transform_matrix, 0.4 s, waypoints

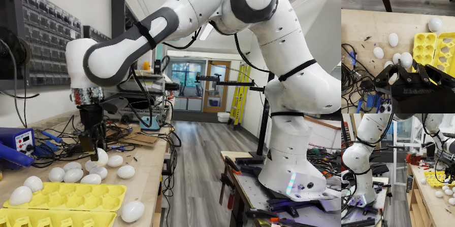R 640 75 112, -10 -3 -99, -6 100 -2, 44. Camera 391 575 366, 4 -98 -20, -100 -5 6
matrix: -0.993 -0.058 -0.101 0.640 -0.056 0.998 -0.027 0.075 0.102 -0.021 -0.995 0.112; gripper: 0.044

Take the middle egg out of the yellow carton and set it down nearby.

matrix: -0.861 -0.090 -0.501 0.554 -0.076 0.996 -0.049 -0.031 0.503 -0.004 -0.864 0.086; gripper: 0.003
